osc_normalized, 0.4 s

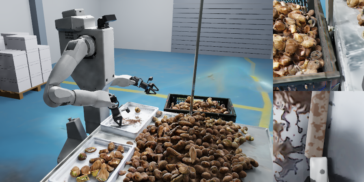R 294 -181 33, 22 15 -96, 55 -84 -1, 17. L 450 263 160, 93 2 -36, 1 -100 -3, 89. Camera 967 -1651 886, -32 88 -34, 94 34 0

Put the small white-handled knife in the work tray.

[0.004, -0.002, -0.004, -0.007, -0.005, 0.001, 1.00, -0.007, -0.009, 0.002, 0.006, 0.004, -0.011, -0.99]
